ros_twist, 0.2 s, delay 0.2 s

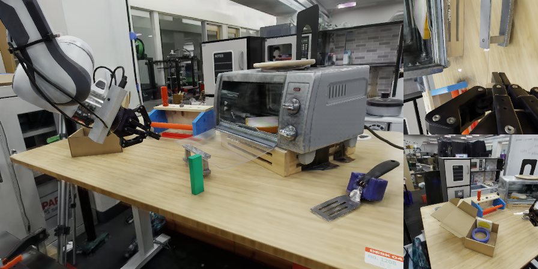R 497 36 95, 71 -42 -56, -49 28 -83, 0. Camera -25 -445 296, 81 51 -29, 51 -86 -7

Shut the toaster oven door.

twist: {linear: {x: 0.050, y: -0.018, z: -0.061}, angular: {x: 0.02, y: 0.02, z: 0.02}}
gripper: {position: 0.000}
